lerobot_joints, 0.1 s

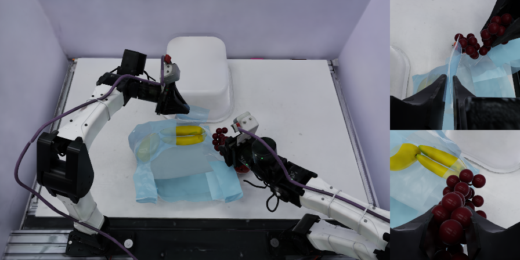R joints 47 57 33 4 10 9, 249 -74 192, 76 56 -34, 57 -82 -8, 33. L joints -18 101 87 -38 67 39, 339 45 252, -5 -95 -30, -99 0 16, 6. Camera -168 12 974, 51 1 -86, 0 -100 -1
{"right_j1.pos": 46.6, "right_j2.pos": 57.0, "right_j3.pos": 32.5, "right_j4.pos": 3.9, "right_j5.pos": 9.6, "right_j6.pos": 8.8, "right_grip.pos": 35, "left_j1.pos": -17.5, "left_j2.pos": 100.8, "left_j3.pos": 87.2, "left_j4.pos": -37.8, "left_j5.pos": 67.2, "left_j6.pos": 39.2, "left_grip.pos": 7}

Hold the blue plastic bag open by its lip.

{"right_j1.pos": 46.3, "right_j2.pos": 56.6, "right_j3.pos": 33.2, "right_j4.pos": 4.9, "right_j5.pos": 8.8, "right_j6.pos": 8.8, "right_grip.pos": 0, "left_j1.pos": -18.0, "left_j2.pos": 101.0, "left_j3.pos": 87.2, "left_j4.pos": -38.6, "left_j5.pos": 68.4, "left_j6.pos": 38.9, "left_grip.pos": 0}
